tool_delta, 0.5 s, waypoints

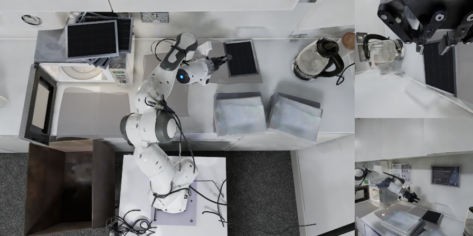R 271 1217 627, 69 51 51, -60 80 2, 34. Camera 1410, 2 97 25, 100 -2 0

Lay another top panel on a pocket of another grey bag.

R489539494483492503499
